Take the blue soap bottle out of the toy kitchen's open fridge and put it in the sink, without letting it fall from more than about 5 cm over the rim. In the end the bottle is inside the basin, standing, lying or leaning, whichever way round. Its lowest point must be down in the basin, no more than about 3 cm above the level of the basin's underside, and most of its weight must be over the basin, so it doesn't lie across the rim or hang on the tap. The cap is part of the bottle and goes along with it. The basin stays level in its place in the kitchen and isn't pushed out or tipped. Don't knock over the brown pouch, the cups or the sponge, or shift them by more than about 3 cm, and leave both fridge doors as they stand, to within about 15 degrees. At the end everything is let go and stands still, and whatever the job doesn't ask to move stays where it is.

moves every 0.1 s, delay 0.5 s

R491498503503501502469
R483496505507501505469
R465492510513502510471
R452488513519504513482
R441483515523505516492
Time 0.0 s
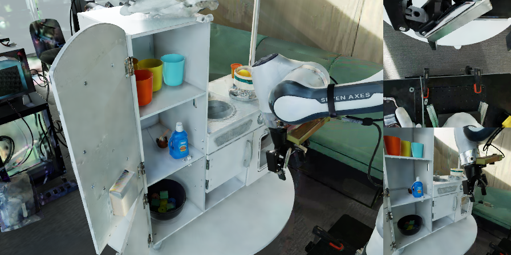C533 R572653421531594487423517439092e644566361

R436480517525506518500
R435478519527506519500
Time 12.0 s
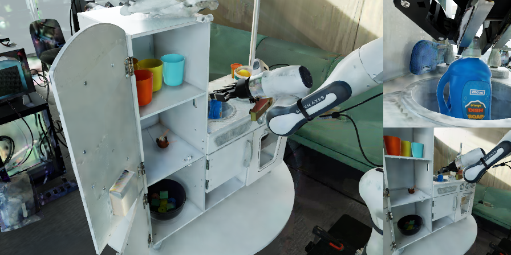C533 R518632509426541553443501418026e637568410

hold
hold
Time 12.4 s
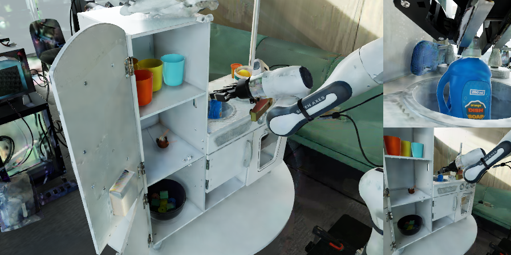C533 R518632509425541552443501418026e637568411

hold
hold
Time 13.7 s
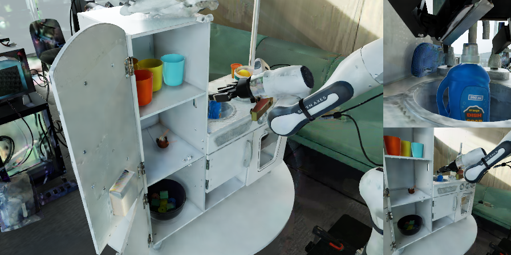C533 R519630508425540552443500418068e639568410

R513491486
R506500491
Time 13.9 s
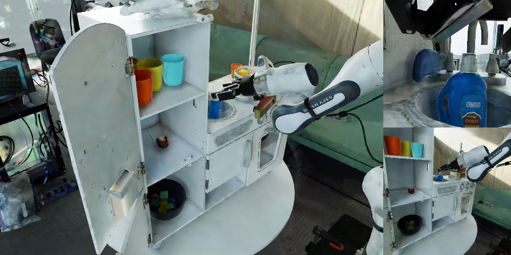C533 R522627506425540553443501418087e642567406

R502505494
R501506496
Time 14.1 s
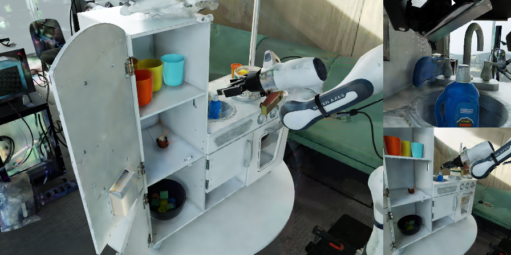C533 R526621504426540554442502419092e648567402

R500505497
R500503497
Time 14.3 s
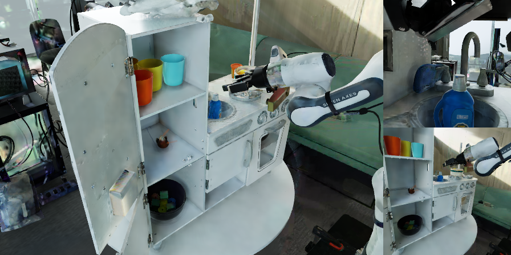C533 R530617502426540554442501419092e654567399

R501501498
hold
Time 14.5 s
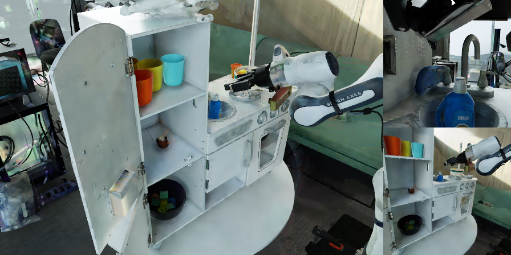C533 R531617501425539553442501418092e656568398

hold
hold
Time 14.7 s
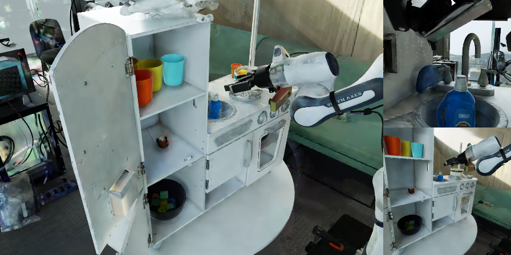C533 R531617501425540553442500418092e656568398

hold
hold
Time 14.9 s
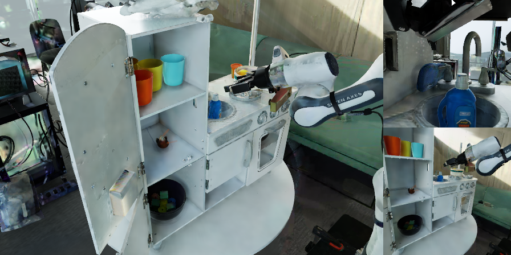C533 R531618500425541553442500418092e656568398

hold
hold
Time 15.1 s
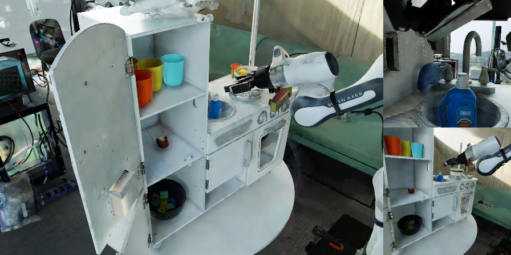C533 R531618500425541552443500418092e657568398

hold
hold
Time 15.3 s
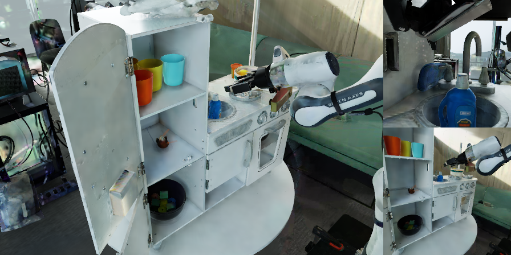C533 R531618500425541552443500418092e657568398

hold
hold
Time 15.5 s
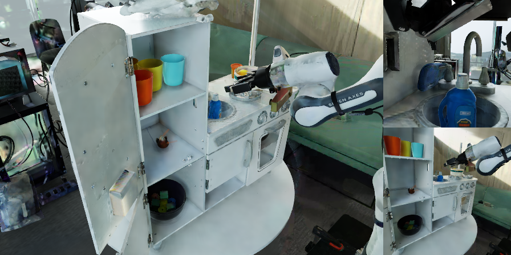C533 R531618500425541552443500418092e657568398

hold
hold
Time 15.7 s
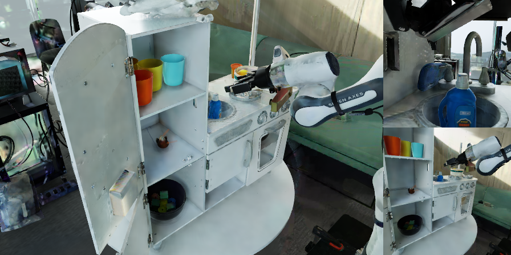C533 R531618500425541552443501418092e657568398

hold
hold
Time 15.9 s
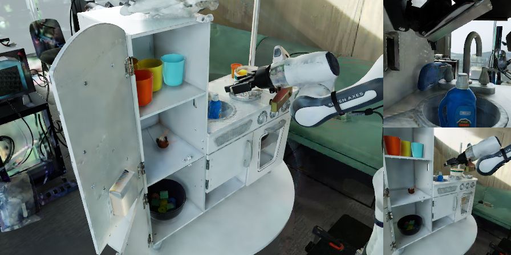C533 R531618500425541552443501418092e657568398

hold
hold
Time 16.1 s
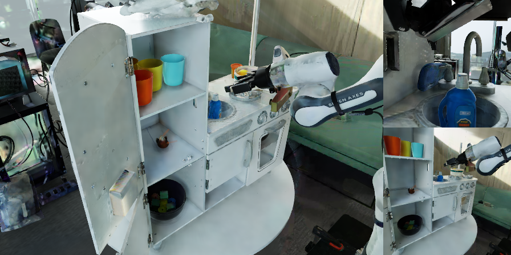C533 R531618500425541552443501418092e657568398

done
